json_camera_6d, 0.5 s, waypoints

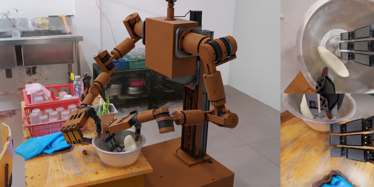R -238 243 1725, 64 64 42, 71 -70 -2, 13, tips -145 -54 126, -113 -77 120, -88 -101 115, -69 -127 103. L -51 258 1731, 52 82 23, -78 57 -26, 62, tips -136 56 131, -157 128 128, -130 153 128, -104 177 116. Base. Camera 913, 0 -94 -34
{"right": {"position": [-0.238, 0.243, 1.725], "rotation": [-0.288, -0.312, 0.905, 0.710, -0.704, -0.017], "gripper": 0.013, "thumb": [-0.145, -0.054, 0.126], "index": [-0.113, -0.077, 0.120], "middle": [-0.088, -0.101, 0.115], "ring": [-0.069, -0.127, 0.103]}, "left": {"position": [-0.051, 0.258, 1.731], "rotation": [0.343, 0.045, -0.938, -0.781, 0.568, -0.259], "gripper": 0.062, "thumb": [-0.136, 0.056, 0.131], "index": [-0.157, 0.128, 0.128], "middle": [-0.130, 0.153, 0.128], "ring": [-0.104, 0.177, 0.116]}, "base": [0.000, 0.000, 0.000]}

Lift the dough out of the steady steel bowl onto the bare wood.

{"right": {"position": [-0.238, 0.243, 1.725], "rotation": [-0.288, -0.312, 0.905, 0.710, -0.704, -0.017], "gripper": 0.012, "thumb": [-0.145, -0.053, 0.127], "index": [-0.113, -0.077, 0.121], "middle": [-0.088, -0.100, 0.114], "ring": [-0.069, -0.127, 0.103]}, "left": {"position": [-0.052, 0.264, 1.733], "rotation": [0.340, 0.051, -0.939, -0.779, 0.574, -0.250], "gripper": 0.055, "thumb": [-0.136, 0.056, 0.131], "index": [-0.151, 0.122, 0.129], "middle": [-0.124, 0.147, 0.128], "ring": [-0.098, 0.171, 0.117]}, "base": [0.000, 0.000, -0.001]}
